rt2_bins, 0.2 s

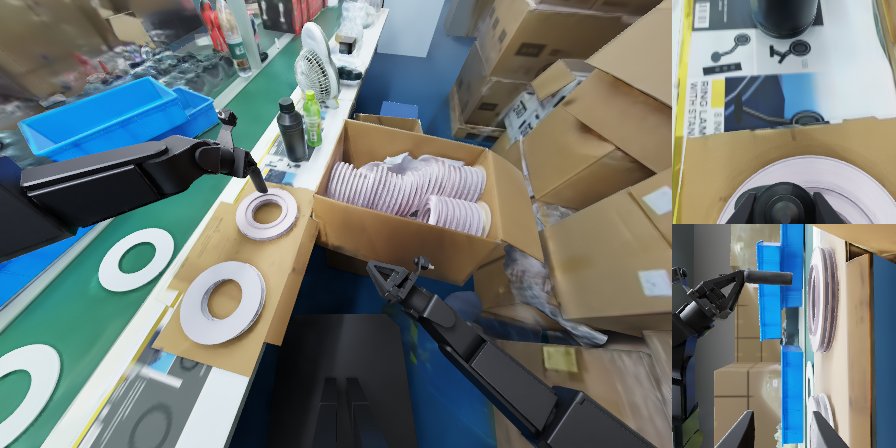R 358 -65 89, 66 75 -1, -1 0 -100, 25. L 622 262 176, 65 -21 -73, -31 -95 0, 25. Base. Camera 218 25 543, 50 0 -87, 0 -100 0

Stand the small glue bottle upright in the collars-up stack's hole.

0 128 128 128 128 128 128 189 106 125 130 126 123 111 254 128 128 128
